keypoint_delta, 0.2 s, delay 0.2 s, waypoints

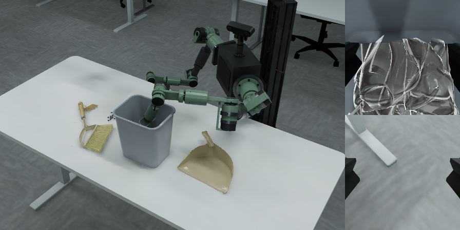R -386 1776 2458, -73 66 -17, -22 1 98, 75. L -180 1319 1569, -36 90 23, 55 1 84, 73. Base. Head 41 17. Camera 1357, 0 59 81, 100 0 0

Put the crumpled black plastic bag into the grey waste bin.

R500501500500500500500500500 L543324478435460528433444520 B500500499 E500500
